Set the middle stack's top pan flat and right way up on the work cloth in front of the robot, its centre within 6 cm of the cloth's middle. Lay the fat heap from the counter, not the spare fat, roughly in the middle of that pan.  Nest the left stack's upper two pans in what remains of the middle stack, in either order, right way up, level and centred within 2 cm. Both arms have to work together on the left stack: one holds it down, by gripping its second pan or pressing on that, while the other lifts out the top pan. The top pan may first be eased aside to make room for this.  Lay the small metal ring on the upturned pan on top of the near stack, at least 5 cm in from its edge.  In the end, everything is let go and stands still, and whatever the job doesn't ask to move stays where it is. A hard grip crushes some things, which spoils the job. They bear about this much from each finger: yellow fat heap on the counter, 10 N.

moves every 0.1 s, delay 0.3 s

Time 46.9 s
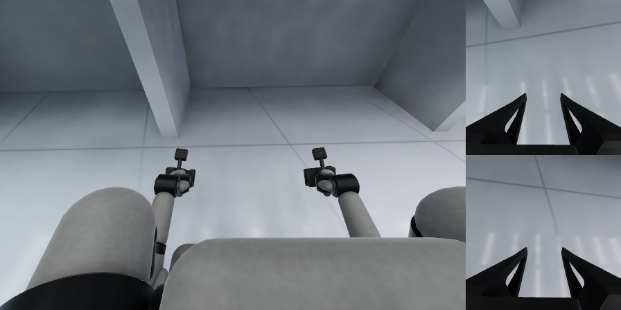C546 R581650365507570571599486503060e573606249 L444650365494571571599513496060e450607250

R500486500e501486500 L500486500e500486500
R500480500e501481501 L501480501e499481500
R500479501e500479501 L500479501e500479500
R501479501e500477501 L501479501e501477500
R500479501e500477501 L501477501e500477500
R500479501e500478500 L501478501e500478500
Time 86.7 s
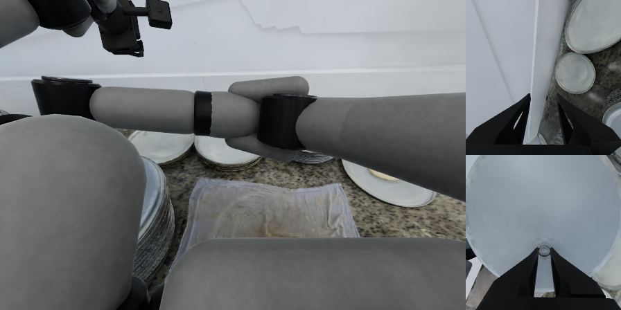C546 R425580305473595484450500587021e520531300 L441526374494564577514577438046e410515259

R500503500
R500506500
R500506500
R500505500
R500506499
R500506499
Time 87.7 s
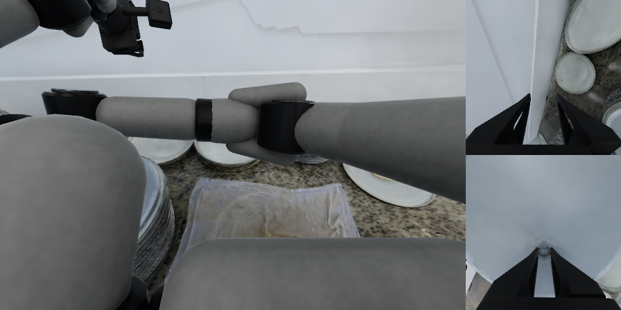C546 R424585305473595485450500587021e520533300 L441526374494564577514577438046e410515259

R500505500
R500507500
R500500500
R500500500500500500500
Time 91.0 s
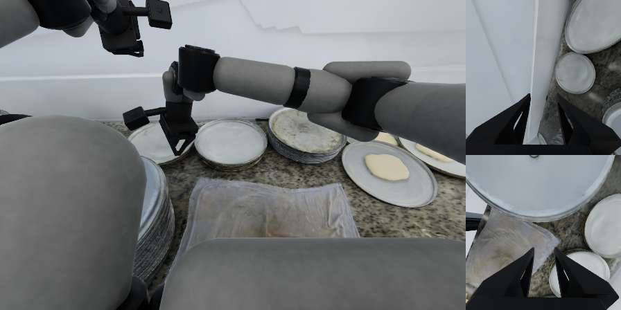C546 R467578335475596486451499587035e559529307 L441526374494564577514577438046e410515259

R549533535507504493500
R550535537506504493505
R550535537506504493505
R547535534506504493500
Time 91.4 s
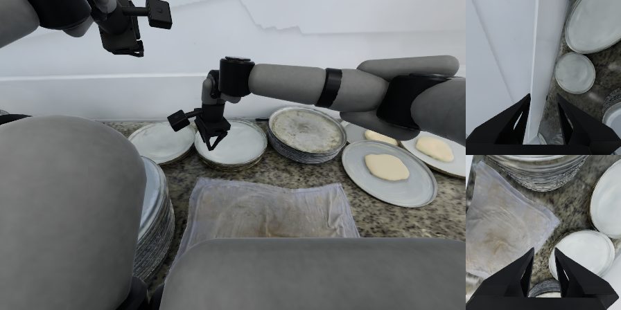C546 R487588348484599495454496589035e570528305 L441526374494564577514577438046e410515259

R544535532505504494500
R532537528503502495500
R523541525501502495500
R508540517498501497500
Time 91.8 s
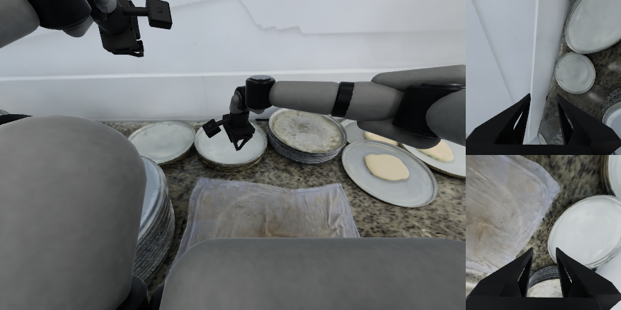C546 R504600361493600503458495591040e575530304 L441526374494564577514577438046e410515259

R491536509497498499500
R486525504498498500500
R488515504
R492506503
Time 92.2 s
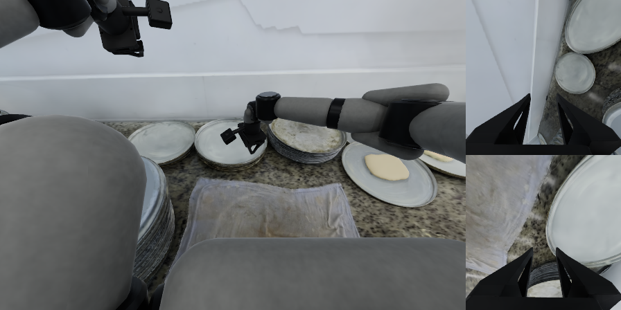C546 R515618371501600501461499592040e572537305 L441526374494564577514577438046e410515259

R494500502
R494499502
R495499502
R495499502
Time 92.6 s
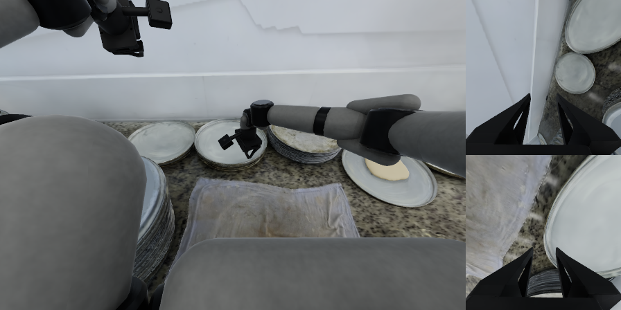C546 R514622371501600500461501592040e568540306 L441526374494564577514577438046e410515259

R495499502
R496499501
R498499500
hold
hold
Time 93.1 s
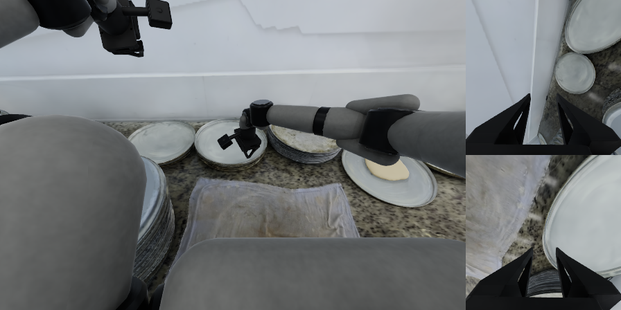C546 R513622371500600501460500592040e567541306 L441526374494564577514577438046e410515259

hold
R501504501
R501508501
R504517501
R505523501
R504524500
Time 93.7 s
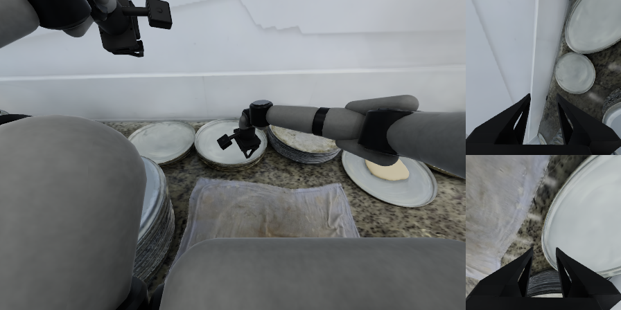C546 R513623372500600501460499592040e567542306 L441526374494564577514577438046e410515259

R502521500
R499514500
R498509500
R499505500
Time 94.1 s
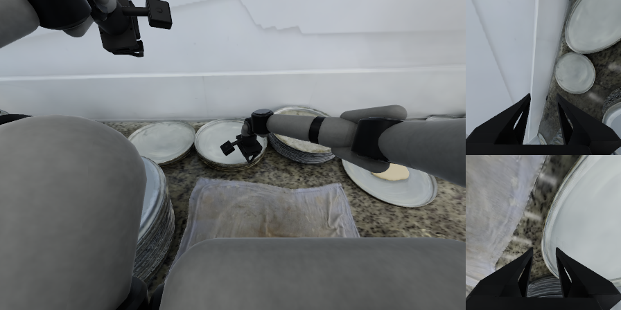C546 R515632373500600501460499592040e565546305 L441526374494564577514577438046e410515259

R499504500
R500502500499500500468
R500500500499500500468
R500499500500500500482
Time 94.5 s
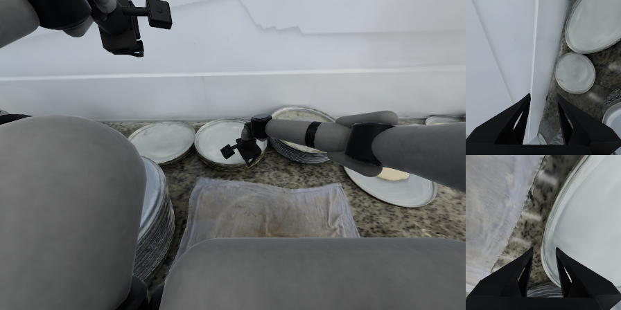C546 R515635373500600501460499592040e564548305 L441526374494564577514577438046e410515259

hold
hold
hold
R500499499500500499505
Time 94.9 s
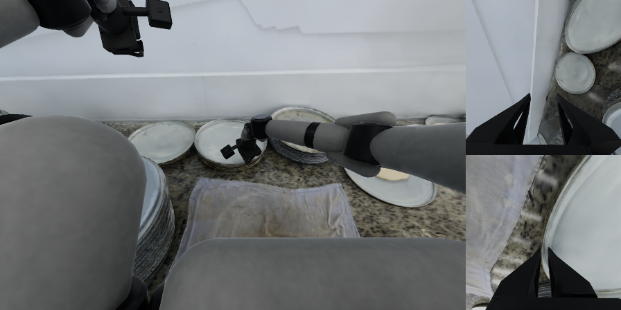C546 R515635373500600501460500592012e563548305 L441526374494564577514577438046e410515259

hold
hold
hold
R501500500499500500490
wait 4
R500497499501500500490
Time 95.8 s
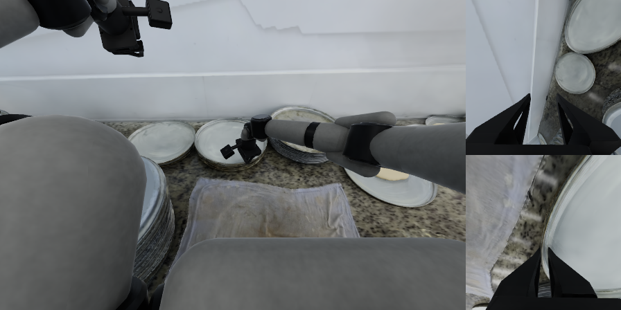C546 R515635373500600501460499592012e563548305 L441526374494564577514577438046e410515259

R501495499
R499490498504500502490
R503487499506500503490
R507487497510501504491
R509488495513501506492
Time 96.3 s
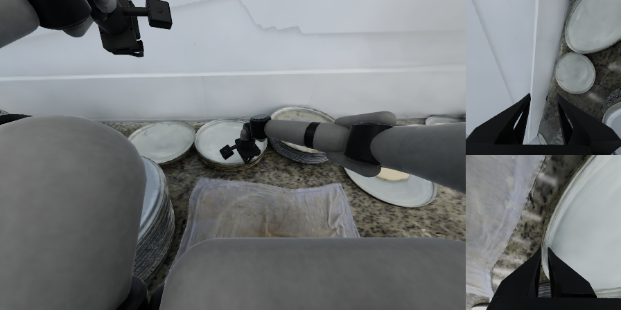C546 R513634372499600502459498591010e566547305 L441526374494564577515577438046e410515259

R509492489515500507493
R511495487517501507494
R509500487514501506494
R507505489510501505495
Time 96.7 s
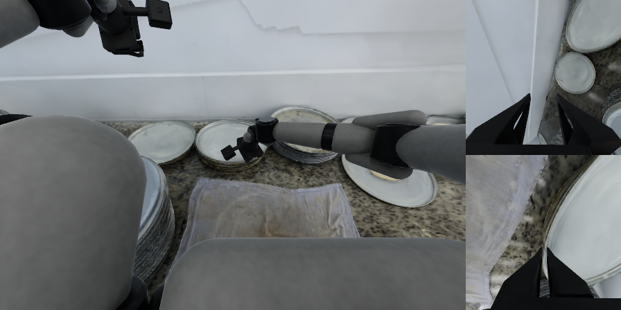C546 R515629370492598520460478589007e576546302 L441526374494564577514577438046e410515259

R504504495506500504496
R503504497504500502496
R502502500502501501514
R501501500500500500511
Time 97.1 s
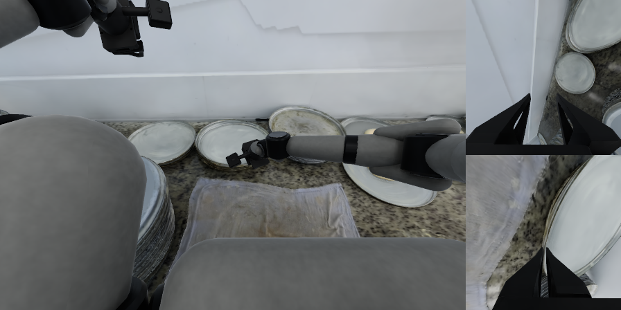C546 R517630366485592535463462585005e585547297 L441526374494564577514577438046e410515259

R500504503500500500509
R498506505
R500506503
R496501500
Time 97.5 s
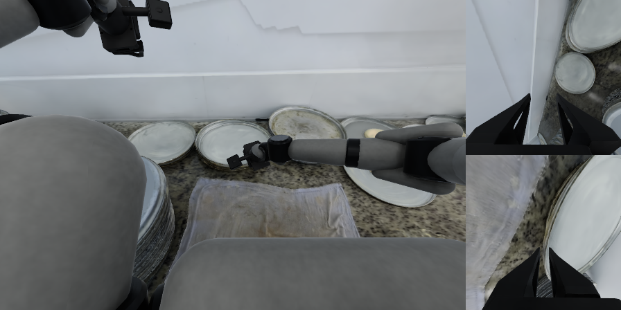C546 R517630366484592536463461584015e586548297 L441526374494564577514577438046e410515259

R496498501500500501485
R497498501500500501485
R498499500501500500495
R500501499500500500495
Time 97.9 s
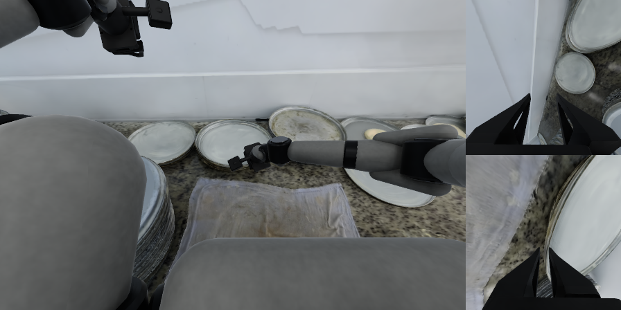C546 R518632367485592536463461584006e585549297 L441526374494564577514577438046e410515259

R499500500500500500495
hold
hold
hold
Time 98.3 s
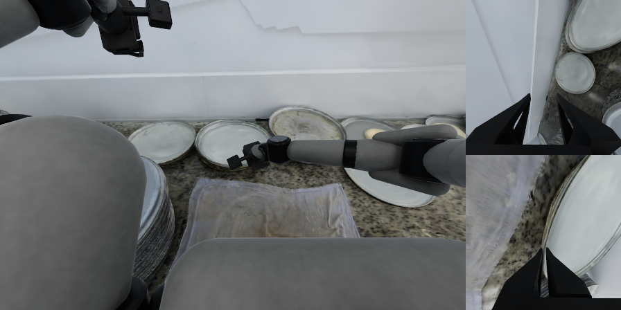C546 R517632367485592537463460584006e585549297 L441526374494564577514577438046e410515259

hold
R500497499502500501495
R500493499504500502495
R501486499508500504495
R501479498511499505496
R503475495514499505497
R505472494516500506497
R510475484513500505497
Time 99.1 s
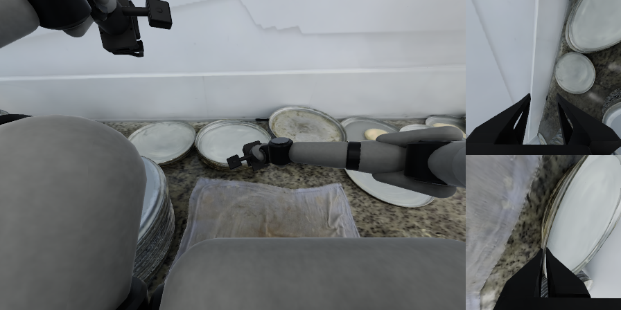C546 R516628367480587544465451580004e589549295 L441526374494564577514577438046e410515259

R514478477511500504497
R519481468509500503497
R522485462507500502497
R526489458505497501497
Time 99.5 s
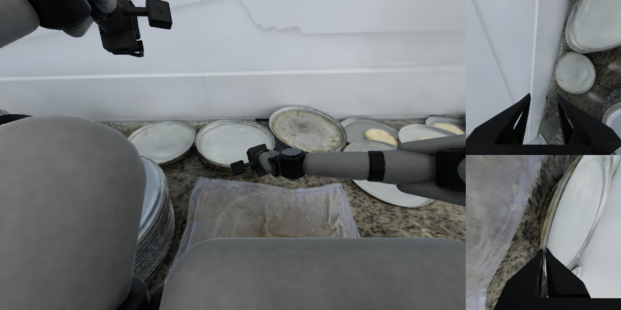C546 R519622358474578556469438572004e597546288 L441526374494564577514577438046e410515259

R528493458504495500497
R530495461504492500497
R530495464505489501497
R531495465505488501497
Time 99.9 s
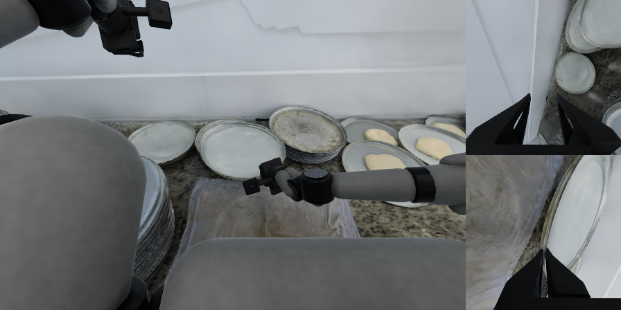C546 R529621338471576558467435569004e607540278 L441526374494564577514577438046e410515259

R533498464503489500497
R531498463503488500497
R531499464504488500497
R533500464503488500497
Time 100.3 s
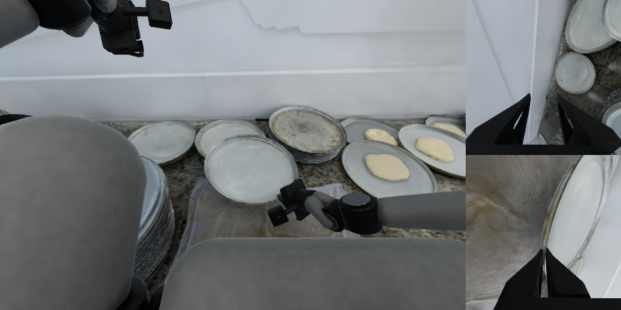C546 R541624320461575553457434562004e614529265 L441526374494564577514577438046e410515259

R535502463502488500497
R532502465503488500497
R529504464503489500497
R523508468502491500497
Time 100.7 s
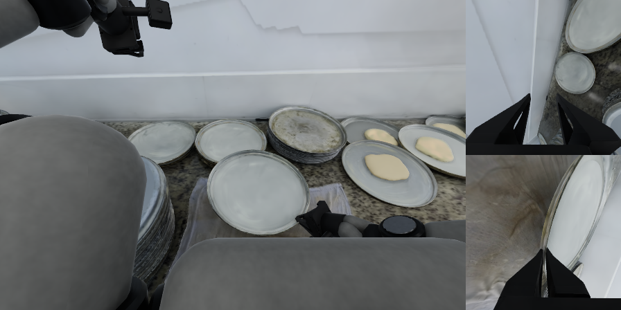C546 R550626304452574546448433553004e617521255 L441526374494564577514577438046e410515259

R517512472501492500497
R509518478500494500497
R502521482500495500497
R497520486500497500497e504520504
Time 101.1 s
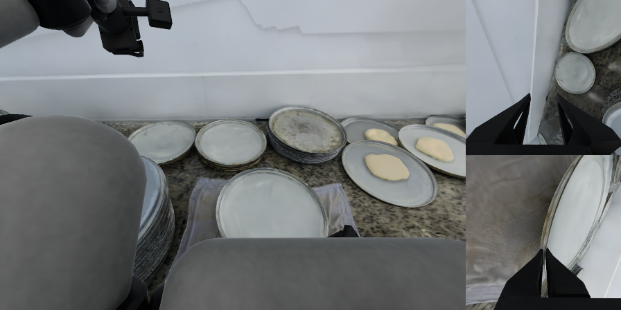C546 R563631289447575540439434544004e617518250 L441526374494564577514577438046e410515259

R495517490500497500497e504518502
R496513495
R499510497499500499497
R499506501
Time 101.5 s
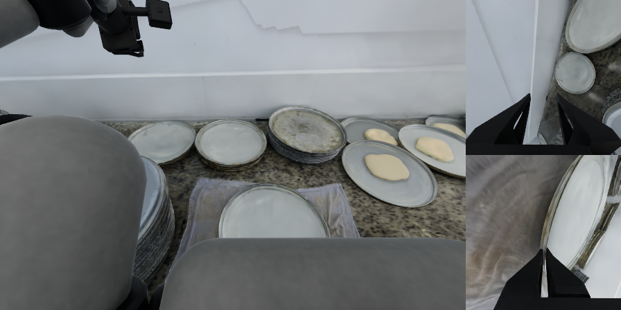C546 R565641282447577535435436541004e618525252 L441526374494564577514577438046e410515259

R499503502
R499500503500500500514
R498498504500500500506
R497497505500500499511
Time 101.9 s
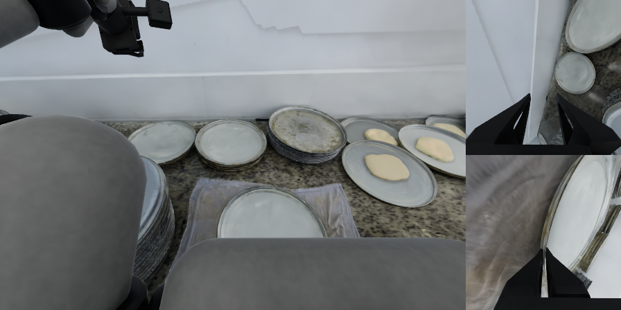C546 R564644280447577534434437541004e618528253 L441526374494564577514577438046e410515259

R497496505500500499506
R498496504501500500505e502499495
R499497504e502499495
hold
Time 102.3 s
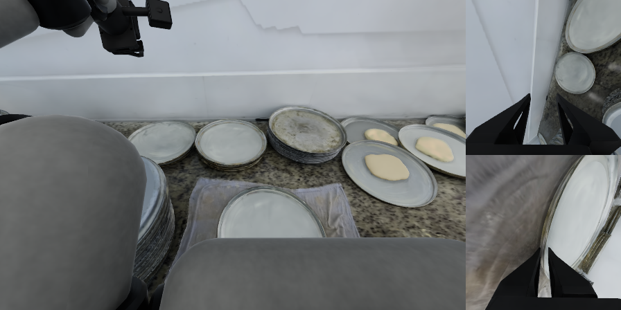C546 R564644280447578533434438542016e618528253 L441526374494564577514577438046e410515259

R499498497
R499498499
R499498499
hold
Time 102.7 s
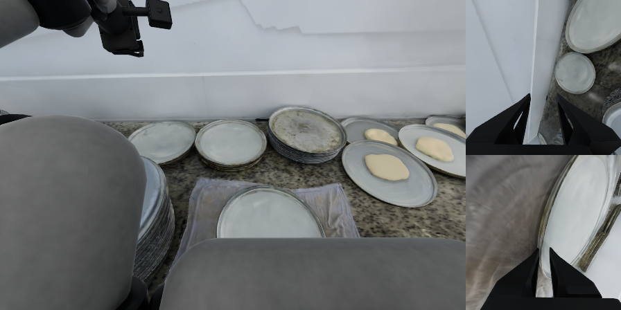C546 R564644282447578535434437540017e618528253 L441526374494564577514577438046e410515259

hold
hold
hold
hold
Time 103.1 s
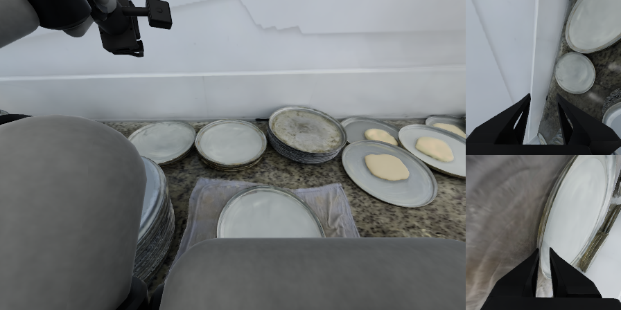C546 R564644282447578535434437541017e618527252 L441526374494564577514577438046e410515259

R502496499
R504493498
R509484495
R513477495
R516466495501501500514
R517459495501501500514
R524460496498505498524
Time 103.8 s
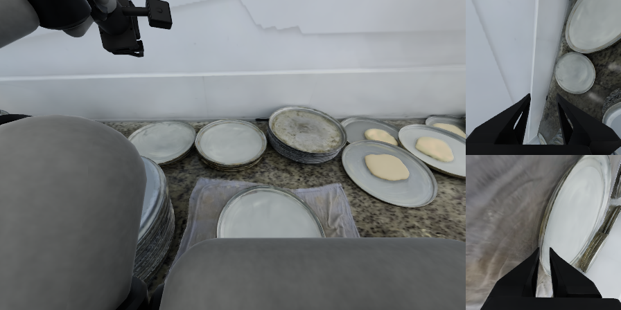C546 R566639279447578533434438541017e618521248 L441526374494564577514577438046e410515259

R531467496496509496517
R542482494492516493519
R550494491488521492511
R555502490486523491515
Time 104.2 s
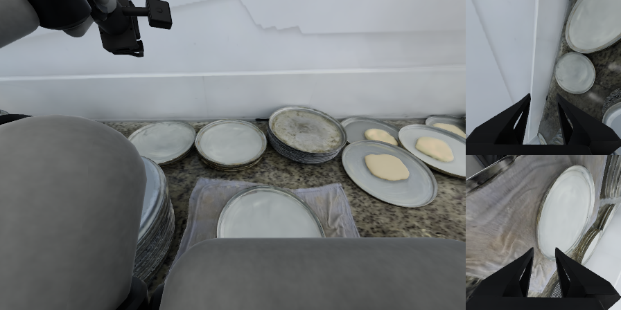C546 R574624275450580533434440547045e615507238 L441526374494564577514577438046e410515259

R558504492486524490510
R561506490485525489513
R559506489485524490509
R558506488485524491514
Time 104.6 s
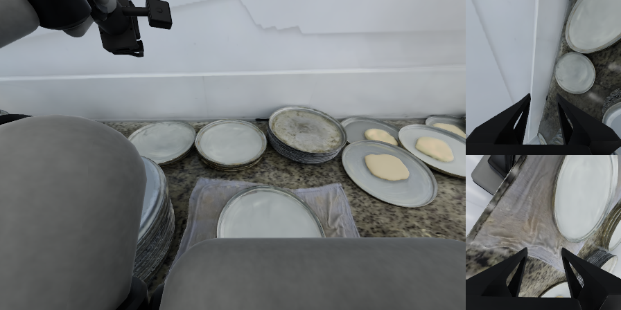C546 R590624271466589529446456572062e611500231 L441526374494564577514577438046e410515259

R558506488485524490510
R553505489486522491512
R548505491488520492507e505502513
R534503494492514494506e504502512
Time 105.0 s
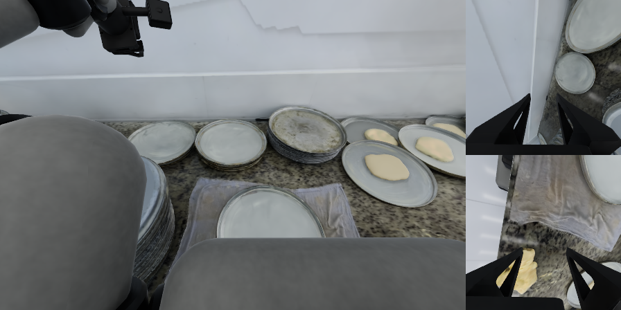C546 R613626267487598516470481593079e611498231 L441526374494564577514577438046e410515259

R521503493494509496500
R511502493496505498500
R508501499499503499500
R505499503
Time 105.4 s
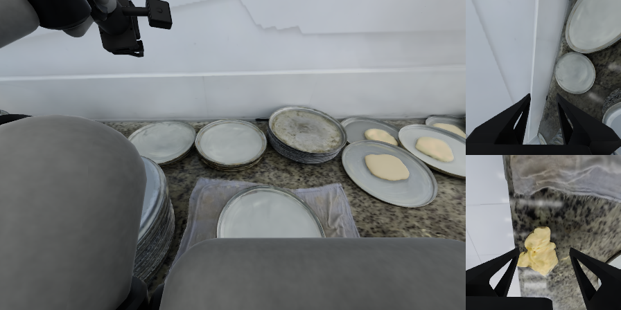C546 R629628263498600502492498600089e612498234 L441526374494564577515577438046e410515259

R505499502
R504499503
R504499503
R503499502
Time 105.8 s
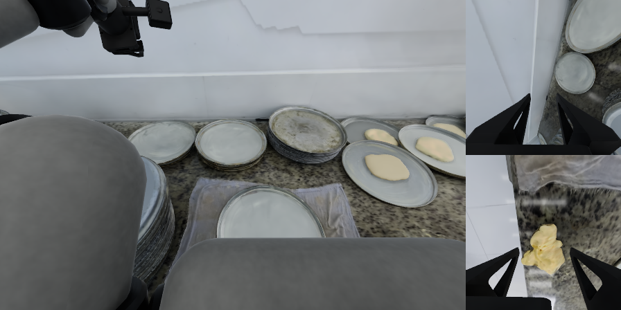C546 R631628262500600500495500600089e612499234 L441526374494564577514577438046e410515259

hold
hold
hold
R500503500
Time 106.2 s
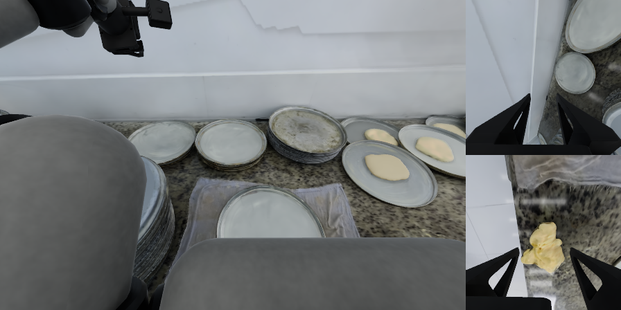C546 R631628262500600501495499600089e612499235 L441526374494564577514577438046e410515259

R501506500
R501506500
R501506500
R501506500500499499500
R500506499
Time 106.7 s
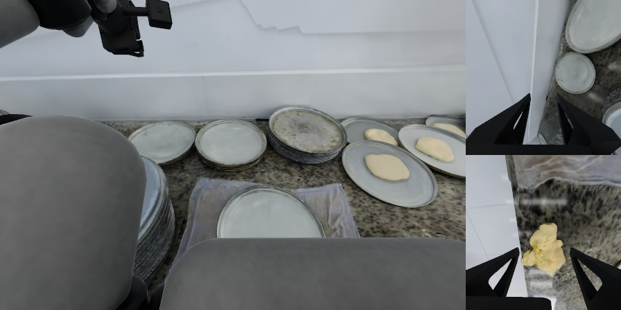C546 R631630262500600500495500600090e613500235 L441526374494564577514577438046e410515259

R500506499
R501507498
R501506498
R500506499
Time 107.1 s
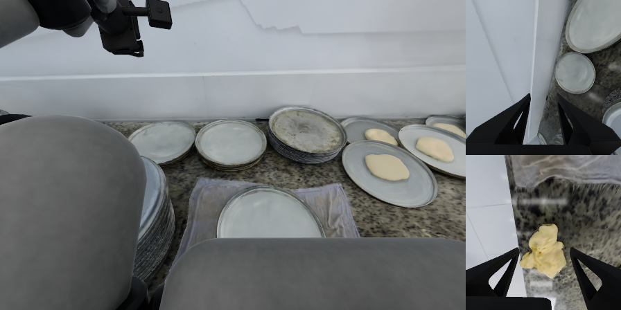C546 R632632262500600500495500600090e613501237 L441526374494564577514577438046e410515259

R501507499
R501506498
R500506498
R500507499
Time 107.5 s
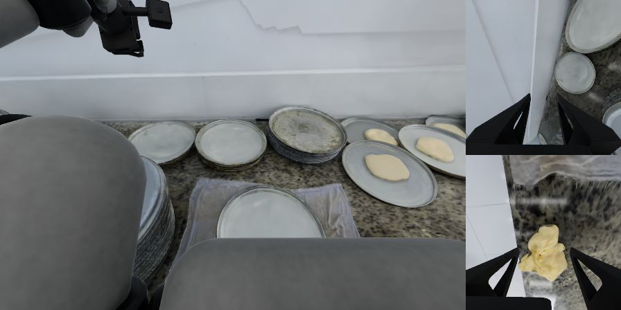C546 R632635262500600500495500600090e615504238 L441526374494564577514577438046e410515259

R500507499
R500506499
R500506499
R500506499
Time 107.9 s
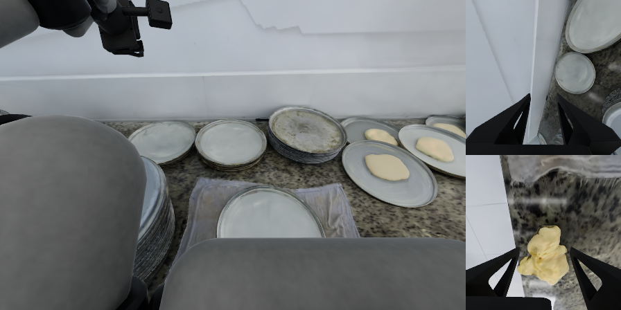C546 R632638262500600500494500600090e615506240 L441526374494564577514577438046e410515259

R499507500
R500507500
R500506499
R500506500
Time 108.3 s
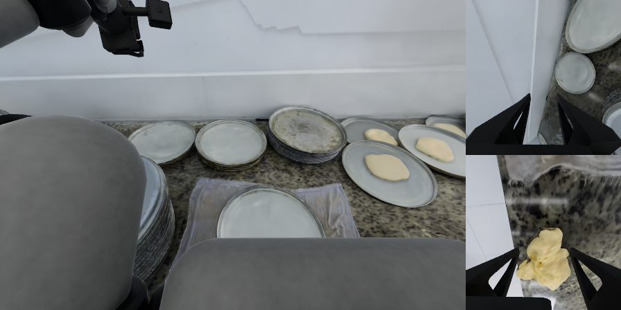C546 R632640262500600500494500600090e616508241 L441526374494564577514577438046e410515259

R501507501
R500507501
R500506501
R500506501
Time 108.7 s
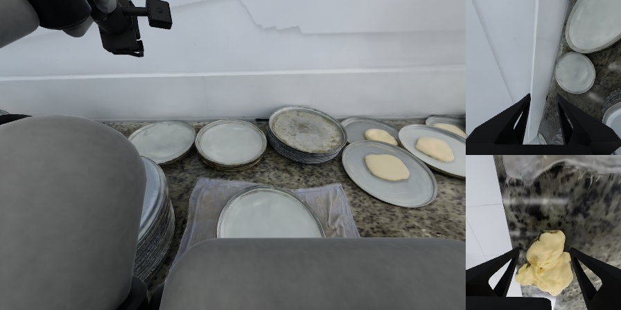C546 R632642261500600500494500600090e617510242 L441526374494564577514577438046e410515259

R501504501
R501504502
R501505502
R500506501
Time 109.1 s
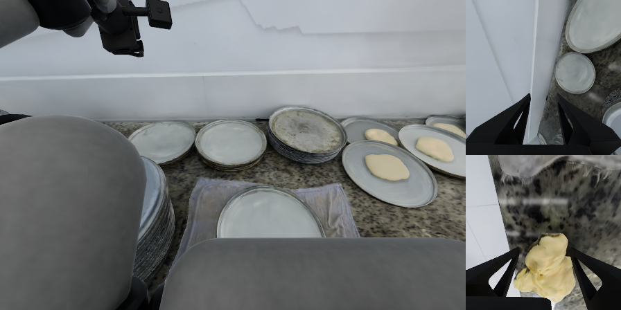C546 R632645261500600499494501600090e618512244 L441526374494564577514577438046e410515259

R500505500
R500500500
hold
R500500500
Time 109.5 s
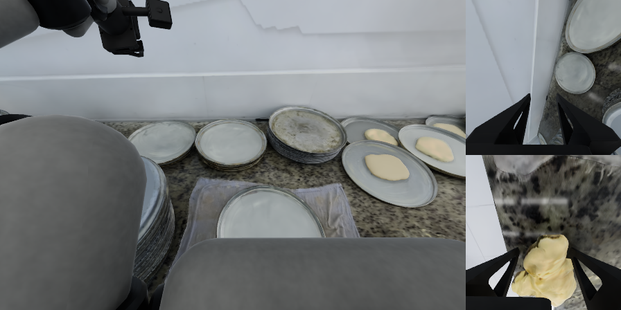C546 R632647261500600500495500600089e618514244 L441526374494564577514577438046e410515259

R499499500
R499498500
R499497500
R500496499
R499497500
R501496501
R504495501
R506494500500499501500
R506493500
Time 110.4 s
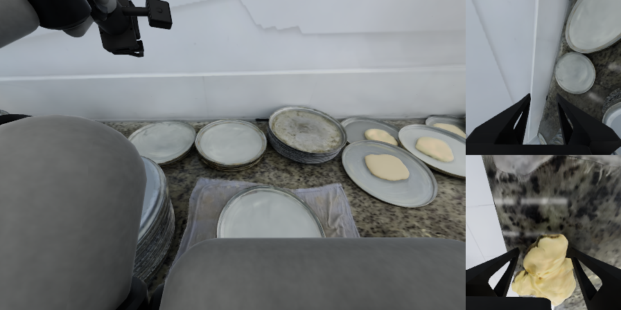C546 R633646262501600500495500600090e618513244 L441526374494564577514577438046e410515259

R507495501
R504497500
R501498501
R501498501
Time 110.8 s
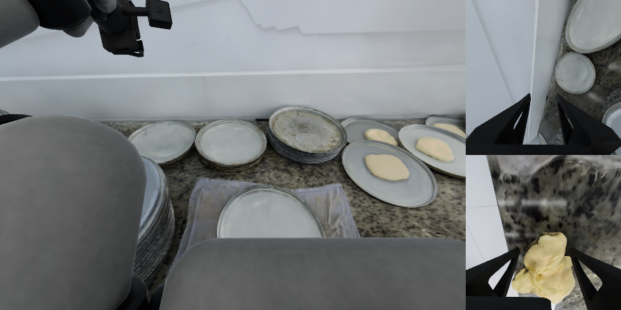C546 R633645261499600500494500600090e618513244 L441526374494564577514577438046e410515259

R501498501
R501498501
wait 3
R502500500
R505500500
R505500499500499499495
R501501499500499500495
R499501499500500500495
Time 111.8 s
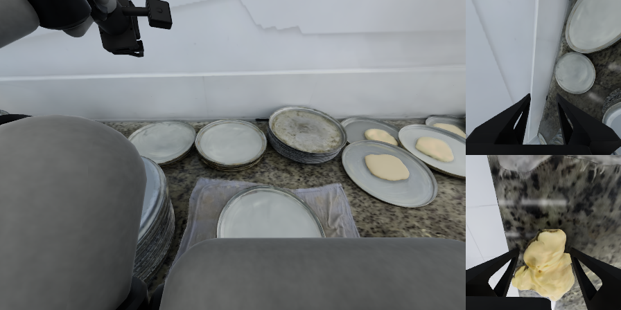C546 R635644262499600501494499600090e618512244 L441526374494564577514577438046e410515259

R499501499500500500495
R499500499500500500495
R499501499500500500495
R499501499500500500495
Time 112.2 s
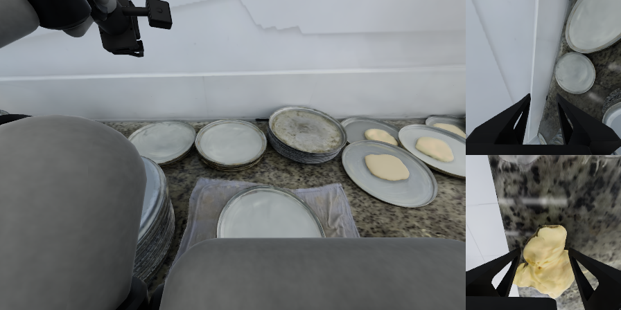C546 R635644262499600501494499600081e618512244 L441526374494564577514577438046e410515259

R499500500500500500495
R500499500500500500495
R500500500500500500495
R500500500500500500495
